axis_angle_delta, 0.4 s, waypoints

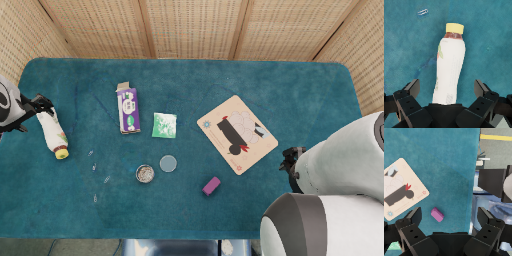R 325 -238 309, -1 -1 -100, -100 -6 2, 85. L 547 486 133, -1 2 -100, -63 78 2, 85. Camera 259 -34 842, 36 2 -93, 2 -100 -1

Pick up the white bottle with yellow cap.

left position: 2.1 1.6 -1.9; rotation: -0.28 -0.13 -0.95 3.8
